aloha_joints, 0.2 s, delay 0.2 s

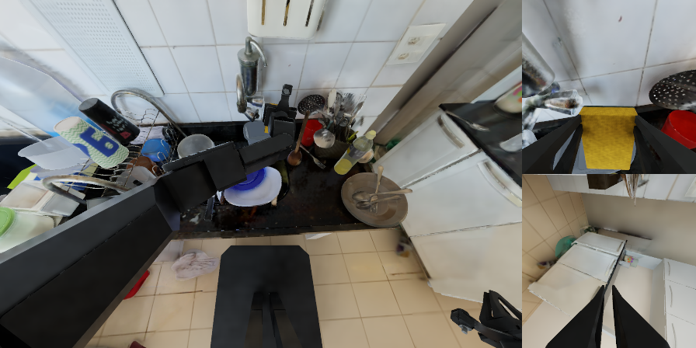R joints 66 67 33 -85 45 -73 54, 134 -551 101, 82 -45 -35, 40 0 92, 11. L joints 48 0 -72 69 32 59 -25, 720 -40 209, 97 -2 -25, -5 -99 -14, 66. Torso joints 12. Base. Camera 218 27 570, 50 0 -86, 0 -100 0
[0.831, 0.004, -1.259, 1.202, 0.555, 1.036, -0.433, 0.66, 1.147, 1.176, 0.574, -1.489, 0.786, -1.273, 0.943, 0.11, 0.012, 0.000, 0.000, 0.000]

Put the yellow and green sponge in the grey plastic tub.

[0.831, 0.134, -1.283, 0.870, 0.506, 1.012, -0.203, 0.61, 1.147, 1.176, 0.574, -1.489, 0.786, -1.273, 0.943, 0.12, 0.012, 0.000, 0.000, 0.001]
